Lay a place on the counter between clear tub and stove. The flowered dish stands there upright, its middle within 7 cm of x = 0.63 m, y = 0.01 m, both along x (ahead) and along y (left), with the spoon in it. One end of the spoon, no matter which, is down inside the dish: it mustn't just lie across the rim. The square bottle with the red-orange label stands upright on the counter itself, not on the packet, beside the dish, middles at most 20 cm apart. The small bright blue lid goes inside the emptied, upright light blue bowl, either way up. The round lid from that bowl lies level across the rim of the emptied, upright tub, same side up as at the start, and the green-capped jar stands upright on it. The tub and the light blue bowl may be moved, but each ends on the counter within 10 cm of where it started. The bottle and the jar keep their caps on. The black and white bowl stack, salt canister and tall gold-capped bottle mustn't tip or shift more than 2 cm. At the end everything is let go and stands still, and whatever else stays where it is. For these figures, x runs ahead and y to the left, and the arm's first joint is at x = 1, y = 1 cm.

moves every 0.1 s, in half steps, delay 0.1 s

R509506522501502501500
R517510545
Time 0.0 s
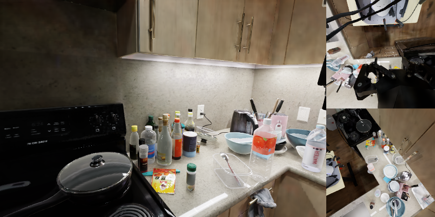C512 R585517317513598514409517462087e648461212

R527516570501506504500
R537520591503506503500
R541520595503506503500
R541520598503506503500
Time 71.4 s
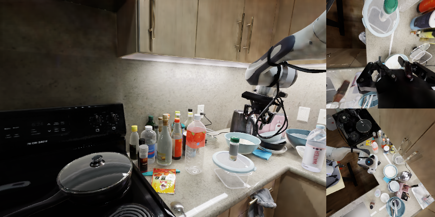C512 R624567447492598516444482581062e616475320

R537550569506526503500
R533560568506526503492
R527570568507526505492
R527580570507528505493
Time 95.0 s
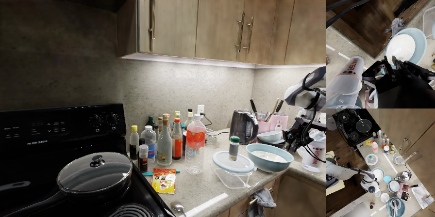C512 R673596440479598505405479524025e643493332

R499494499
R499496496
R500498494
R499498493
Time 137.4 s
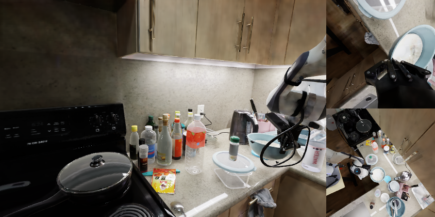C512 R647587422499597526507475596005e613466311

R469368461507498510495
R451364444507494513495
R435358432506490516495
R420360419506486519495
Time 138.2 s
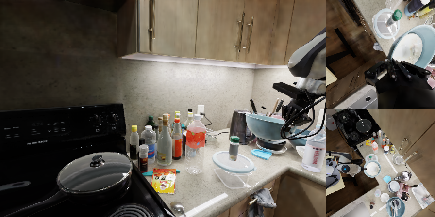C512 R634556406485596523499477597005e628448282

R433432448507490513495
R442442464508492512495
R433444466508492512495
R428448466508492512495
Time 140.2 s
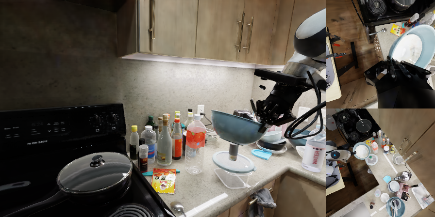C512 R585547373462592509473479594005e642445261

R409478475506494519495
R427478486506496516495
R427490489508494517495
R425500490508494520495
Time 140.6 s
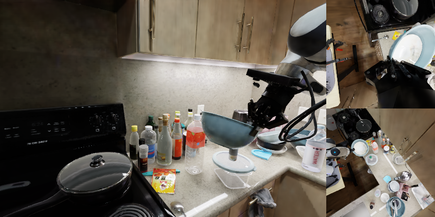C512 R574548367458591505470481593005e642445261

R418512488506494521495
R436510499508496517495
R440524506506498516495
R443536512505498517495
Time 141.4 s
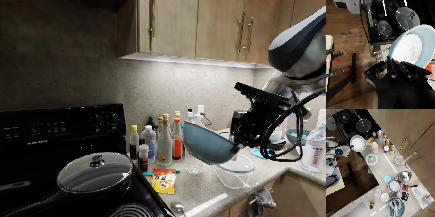C512 R556559358445583497465480591005e636445268

R445558520505500517495
R461542528505502512495
R465548533504502513495
R465552535499502517495
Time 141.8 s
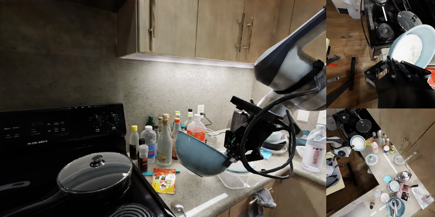C512 R550569355439579494465480591005e627446274

R467558538496502522495
R474570543496502522495
R482576549496502522495
R488578552495502524495
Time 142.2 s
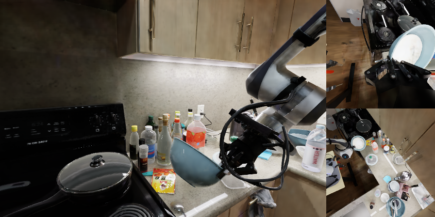C512 R546578354430571489466481592005e614449280

R495558554498504515495e426546568
R496552552498504515495e444546566
R492542548498504515495
R490534542499504517495
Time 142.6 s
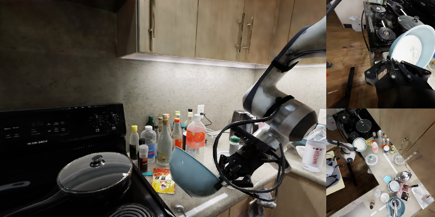C512 R546588356425564485467484593005e603455289

R493532539499506514495
R494530538500506511495
R494526535501504510495
R496520534501504510495
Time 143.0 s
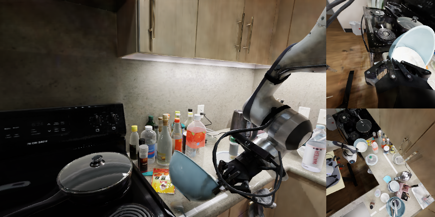C512 R545593357421558483469485594005e598460295

R494518532502504509495
R494518532502506509495
R496518531502506509495
R497512530504506507495
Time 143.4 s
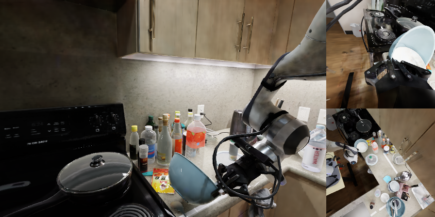C512 R545596358419555482469486594005e596463298

R497508530504504504495
R497502530504504504495
R496498528506504503495
R498498527506506503495
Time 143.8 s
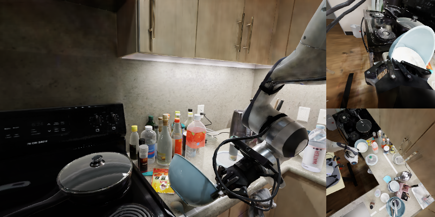C512 R545597358418554481469486594005e595465300

R499498525506506503495
R502500523504504502495
R502502517
R501502510
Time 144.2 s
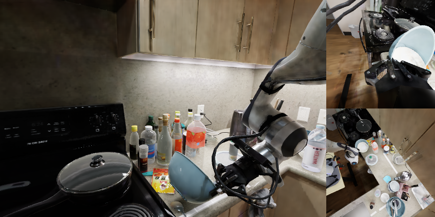C512 R544597361417553484471484594005e595465300

R498504504
R499504499
hold
hold
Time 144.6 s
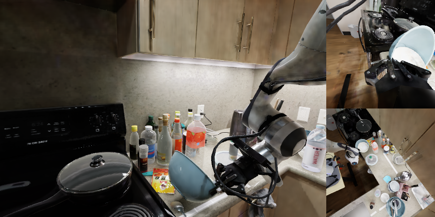C512 R544597361417553484471483594005e595466301

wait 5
R501498499498500504495
R504500502495500507495
R508502503492500512495
R511504506489500518495
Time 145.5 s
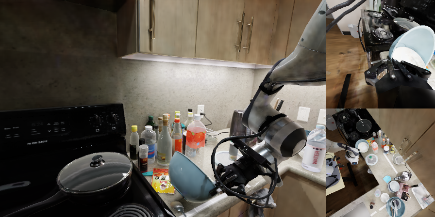C512 R545597361417553484472484595005e595466302

R515506511488500522495
R516508512486500524495
R515508513486500524495
R514506512486498524495
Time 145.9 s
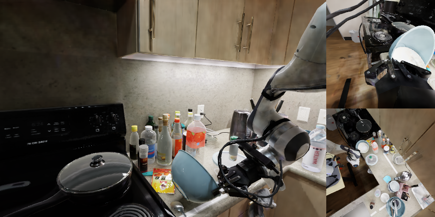C512 R547598362412544482474486596005e596470306

R511504512486498524495
R511502512485498525495
R511502512486498524495
R512502510485498522495
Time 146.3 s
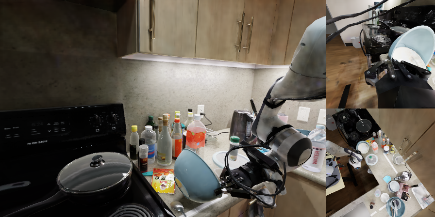C512 R549598364408534480475489596005e597475313

R512500510485498522495
R512498508485498522495
R512498508486498521495
R511496506486498521495
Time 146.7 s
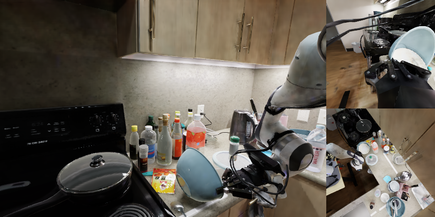C512 R551598366405524479476492597005e598481319

R511496506486498521495
R510494505486496521495
R511496503487496518495
R513496505487496518495
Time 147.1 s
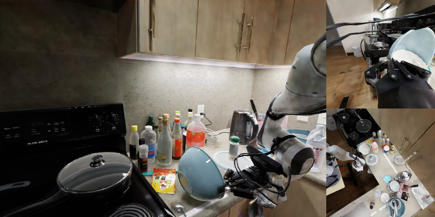C512 R553598367404516478477494597005e600485323

R513496502487498518495
R513494502484498518495
R513494502484496518495
R513492502484496518495
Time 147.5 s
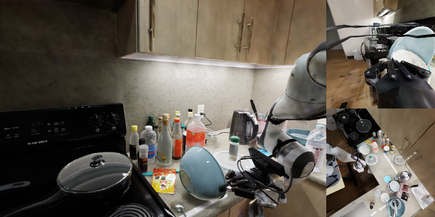C512 R555598368403509478477495597005e602490326

R513494502485496516495
R511494500484496515495
R511494500484496515495
R510492499484496515495
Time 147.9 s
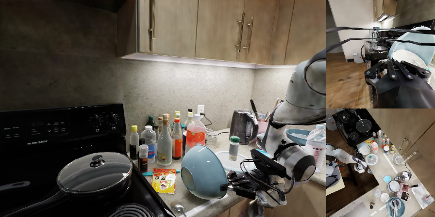C512 R556598369403502478478496597005e605493329

R510492499482496513495
R509494498484496512495
R506494497487496509495
R504496496487496507495
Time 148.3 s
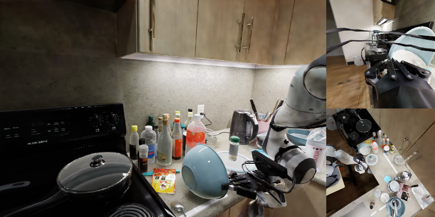C512 R557597370403497478478498597005e606496330

R503496494488496505495
R503496494488496505495
R502496493488496505495
R505498493490496504495
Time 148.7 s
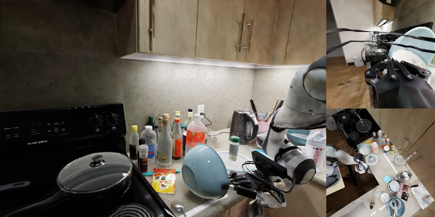C512 R557597370403496477477499597005e607497331

R503500494493498501495
R503500494
R502502496
R502502496
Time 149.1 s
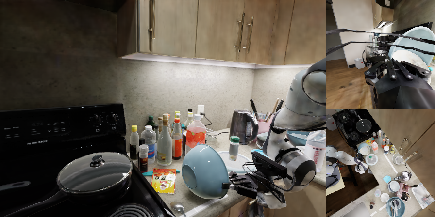C512 R558596370403493477477502597005e607498332

R502502496
R502502496
R502502496
R502502496
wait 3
R506502500499500501495
R511502503498500504495
R518502505495500507495
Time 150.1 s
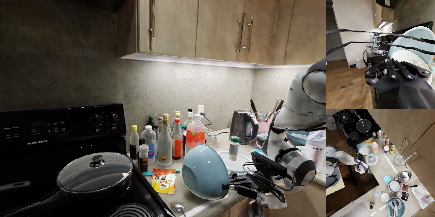C512 R558596370403493476476503597005e607498332

R521502508494500511495
R522502509492500515495
R521502511492500515495
R515504511492500512495
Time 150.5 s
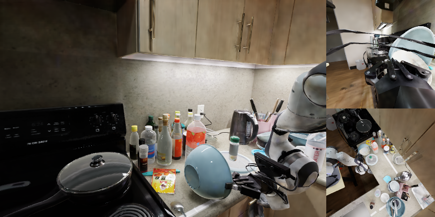C512 R561596370403489477476504597005e609500333

R512504510494498511495
R512504510494498511495
R512506510494498511495
R511506509494500511495
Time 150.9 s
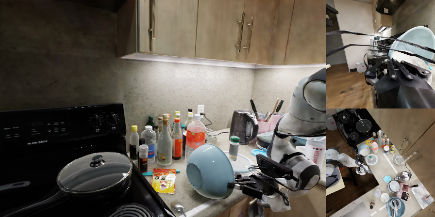C512 R563596371404484477476505597005e612503335

R508506509495500507495
R505506506497500506495
R503506506
R501506504
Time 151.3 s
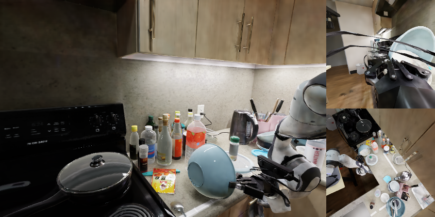C512 R564596371404481477476506597005e613505335

R500506503
R500506503
R498506504
R497506503
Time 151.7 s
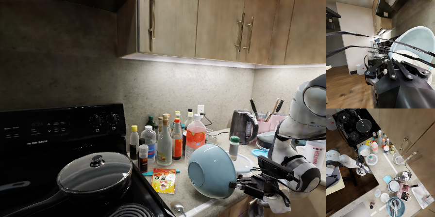C512 R565596372405480477475506597005e613506336

R497506503
R496506501
R496506501
R497506500
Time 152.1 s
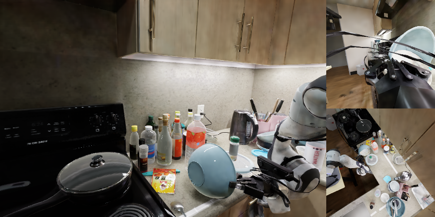C512 R564596372405479477475506597005e614507336

R499506501
R499506501
R499506501
R499506501
R499506501
R499506501
R500506503497502503495
R500506503494502505495
R503506503491500511495
R506508503488500516495
R507508502488498519495
R506510500486498521495
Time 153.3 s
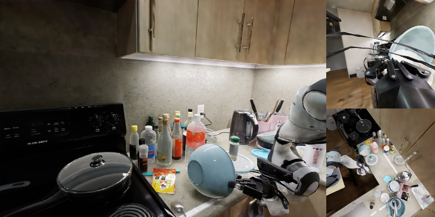C512 R564596372406474479476508597005e615510337

R500510497489498518495
R493510493489496515495
R486510488493496510495
R479508486494496505495
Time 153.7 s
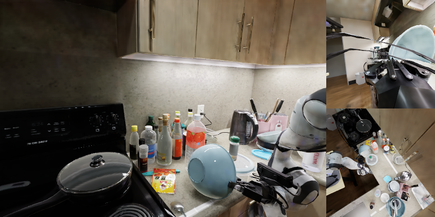C512 R564596372409464481476511596005e617516338

R475506485496496504495
R472506485
R479504486
R479504486
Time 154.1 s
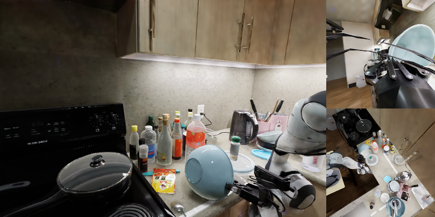C512 R561597371410461482475512596005e616518338

R481504485502496496494
R479504484502498496494
R479504484503498494494
R478504482502498493494
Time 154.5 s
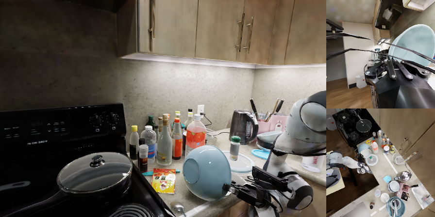C512 R558597370410460481474512596005e615518338

R478504482502500493494
R478504482
R482504484
R488502484502500493494
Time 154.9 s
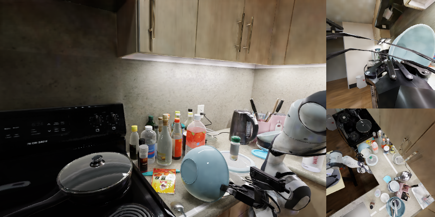C512 R556597369410460480474512596005e614518338

R492502486502500493494
R493502487502500493494
R493502487502500493494
R493502487503500494494
R493502487503500494494
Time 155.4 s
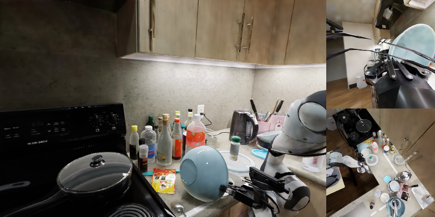C512 R555597369410460481474512596005e613518338

R495502488
R498502491
R502500493
R504500496
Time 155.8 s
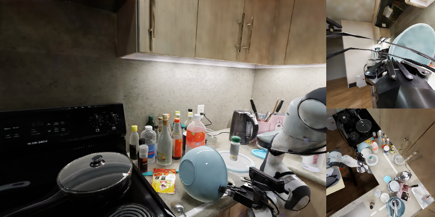C512 R554597368409462481475512596006e613516337

R506500497
R506500497
R507500499
R507500499
R507500499
R504500499
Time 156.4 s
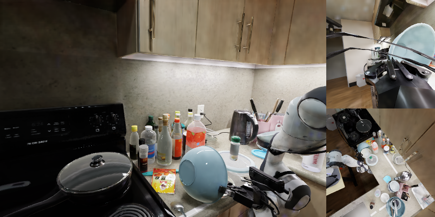C512 R554597367409463480474512596006e612515337

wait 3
R489480494501500499494
R476462489503500497494
R463440480506500489494
R453418475512500484494
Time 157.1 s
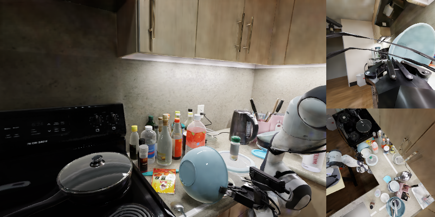C512 R554597367409464480474512596006e611513337

R449396471521500473494
R450380470527500464495
R463372474531502460495
R474370478533504459495
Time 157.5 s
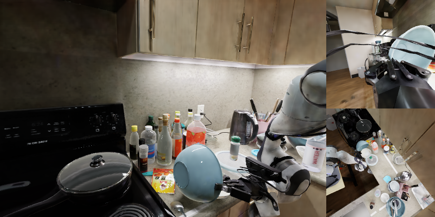C512 R548591363405481476474509596005e606497330

R487378480531506460495
R494388481530506462495
R499398484530506462495
R500404489528506463495
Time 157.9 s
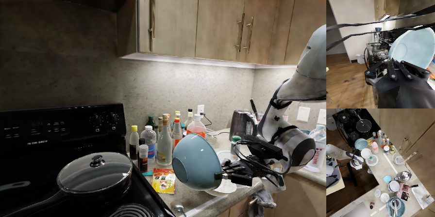C512 R547581362404510474474499597005e604474315

R502406493528506463495
R503404494527506464495
R507404499527506464495
R511402500527506464495
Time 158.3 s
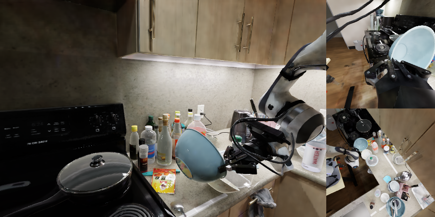C512 R550575362410538479473491596005e609459299

R518400505527508464495
R522398507527508464495
R532396511525508466495
R538396514525510466495
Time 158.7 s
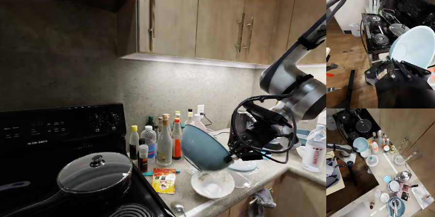C512 R556568364423562487472484595005e619449283

R550396522524512467495
R557396526523514466495
R560406532521514470495
R562416535518514475495e542492431
